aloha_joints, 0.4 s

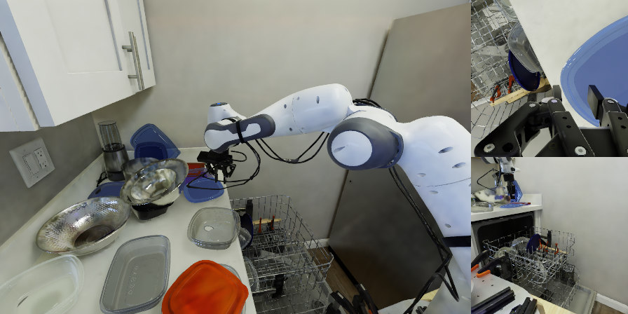R joints 33 41 -3 -71 -3 116 63, 659 386 84, 9 -3 -100, 49 87 2, 35. Camera -89 531 551, 87 -25 -42, -27 -96 1
[0.581, 0.714, -0.044, -1.231, -0.046, 2.024, 1.099, 0.40]

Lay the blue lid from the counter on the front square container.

[0.579, 0.714, -0.048, -1.232, -0.043, 2.026, 1.097, 0.40]
